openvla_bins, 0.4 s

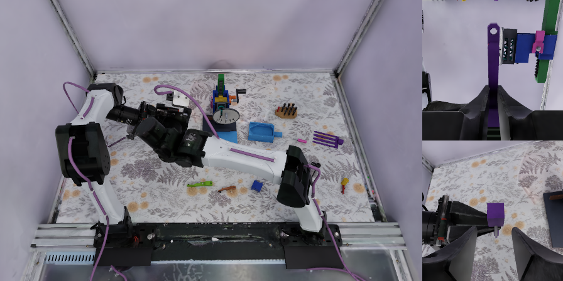R -126 -73 833, -8 -70 71, 96 13 23, 43. L -151 -68 909, 87 25 43, -2 -85 52, 10. Camera 958, 0 -51 -86

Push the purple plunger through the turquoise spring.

128 119 136 127 128 128 130 128 128 128 128 128 128 0
